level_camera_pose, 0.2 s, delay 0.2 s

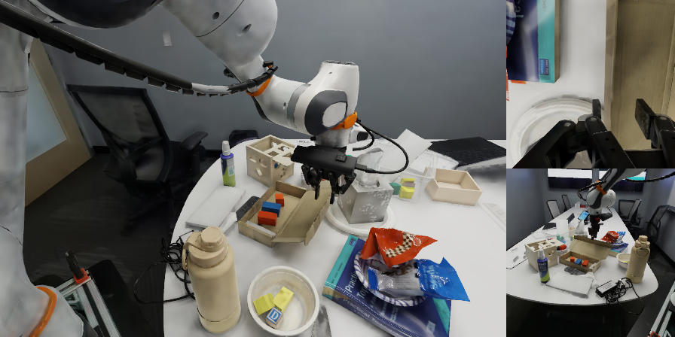R 184 434 536, 3 100 -2, -85 3 53, 39. Camera 587, -2 53 85, 100 3 0
R546608384503600498415503553039

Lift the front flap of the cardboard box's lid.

R547614384504600497415504553038
